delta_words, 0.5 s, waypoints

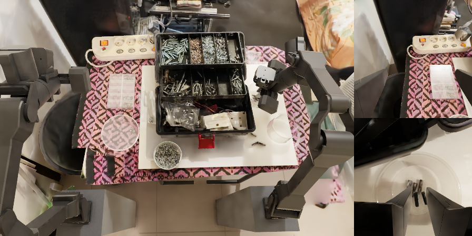R 302 809 410, -33 94 10, 33 1 95, 18. L -301 591 363, 0 64 77, 100 0 0, 86. Camera 848, 1 93 36, 100 -1 0

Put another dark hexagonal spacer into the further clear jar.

R right 3 up 48 near 73 ccw 9 open 1 L right 0 tipaway 0
